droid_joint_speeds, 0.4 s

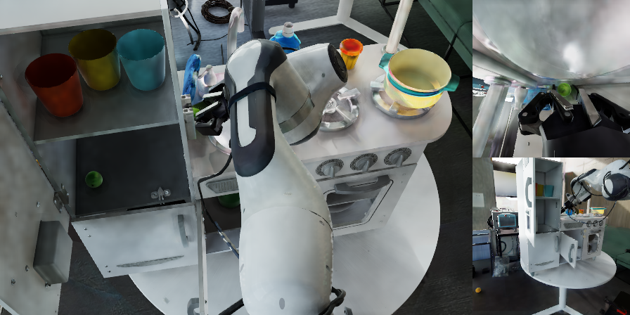R joints -18 35 -14 -68 61 107 -97, 775 -201 466, 53 57 -63, -75 65 -4, 45. Camera 151 -1 1200, 54 -25 -81, -44 -90 -1

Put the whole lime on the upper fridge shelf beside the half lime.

[-0.02, 0.00, 0.03, 0.00, -0.02, 0.01, 0.00, 0.51]
